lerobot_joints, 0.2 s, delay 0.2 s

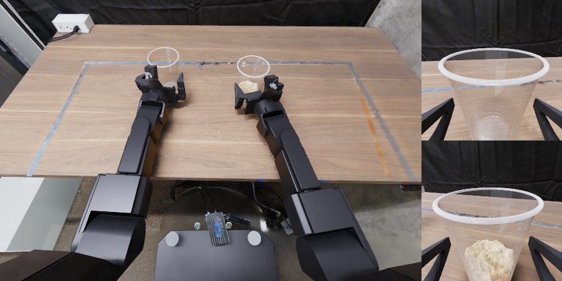R joints -13 1 9 -77 -3 7 -1, 670 -106 67, 96 27 2, 27 -96 0, 99. L joints 19 -2 -4 70 3 -4 2, 712 167 66, 99 -13 1, -13 -99 0, 99. Torso joints 26. Base. Camera 219 26 492, 50 0 -87, -1 -100 0
{"right_j1.pos": -13.1, "right_j2.pos": 0.9, "right_j3.pos": 8.9, "right_j4.pos": -77.1, "right_j5.pos": -3.0, "right_j6.pos": 7.1, "right_j7.pos": -1.2, "right_grip.pos": 99, "left_j1.pos": 18.5, "left_j2.pos": -2.0, "left_j3.pos": -4.2, "left_j4.pos": 70.2, "left_j5.pos": 2.9, "left_j6.pos": -4.4, "left_j7.pos": 2.1, "left_grip.pos": 99, "t1.pos": 25.7, "forward.pos": 0.0, "left.pos": 0.0, "turn_left.pos": 0.0}

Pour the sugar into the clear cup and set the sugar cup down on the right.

{"right_j1.pos": -14.9, "right_j2.pos": 0.8, "right_j3.pos": 11.0, "right_j4.pos": -75.1, "right_j5.pos": -3.7, "right_j6.pos": 5.5, "right_j7.pos": -1.8, "right_grip.pos": 99, "left_j1.pos": 20.3, "left_j2.pos": -1.8, "left_j3.pos": -4.2, "left_j4.pos": 67.6, "left_j5.pos": 2.9, "left_j6.pos": -4.4, "left_j7.pos": 2.8, "left_grip.pos": 99, "t1.pos": 25.7, "forward.pos": -0.1, "left.pos": 0.0, "turn_left.pos": 0.0}
